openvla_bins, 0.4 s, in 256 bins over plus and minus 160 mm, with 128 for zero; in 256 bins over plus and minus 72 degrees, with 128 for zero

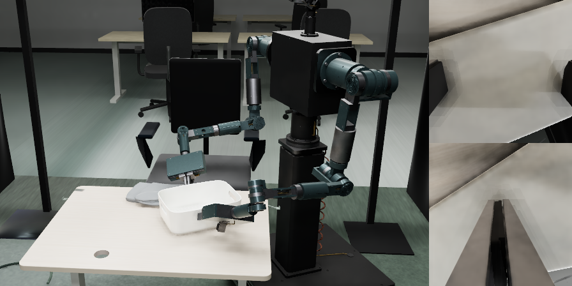R -100 185 1959, 11 83 -55, 96 -24 -16, 0. L -12 261 1755, -51 23 83, -86 -18 -48, 79. Camera 909, 0 -94 -34

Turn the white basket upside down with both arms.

128 95 117 128 115 137 0 131 96 117 124 123 139 255
